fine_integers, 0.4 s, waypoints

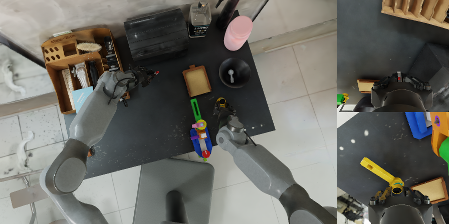R 631 -113 55, 56 -4 -83, 6 100 0, 31. L 717 214 72, 41 -43 -80, 80 60 8, 11. Camera 421 114 1150, 12 1 -99, 14 -99 1
63106,-11342,5536,789,25470,-258,3120,71739,21398,7206,11572,22433,-2756,1056

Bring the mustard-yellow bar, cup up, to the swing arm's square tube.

63117,-11191,4667,2311,25441,-713,1775,70374,19131,7155,5983,20829,-4089,0
